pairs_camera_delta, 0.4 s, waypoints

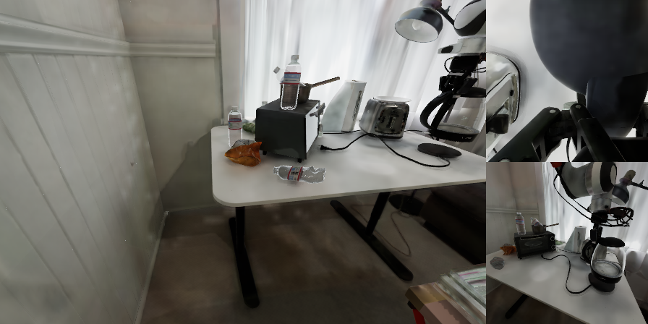R 842 -252 807, 2 89 46, -10 46 -88, 38. Camera 381, 0 -89 -46

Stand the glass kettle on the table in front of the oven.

position x=-8 y=-25 z=-8 rotation rx=+0.1 ry=-2.3 rz=+0.1 grip=-38
